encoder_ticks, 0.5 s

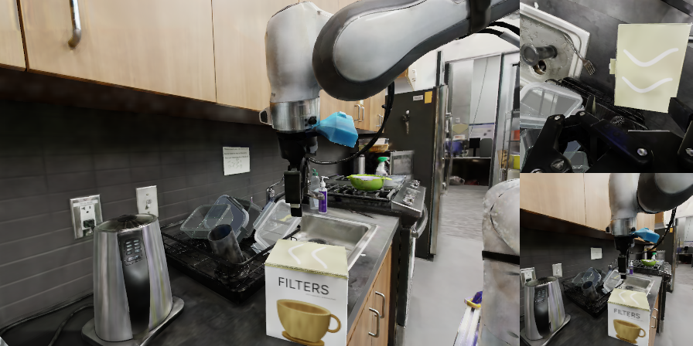R joints 11 -36 23 -143 -5 109 3, 330 168 264, 15 -27 -95, -45 84 -31, 88. Camera 41 542 387, 74 -66 -11, -67 -74 -3
2178,1642,2309,425,1991,3284,2082,88

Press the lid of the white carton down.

2177,1647,2309,424,1989,3287,2082,88
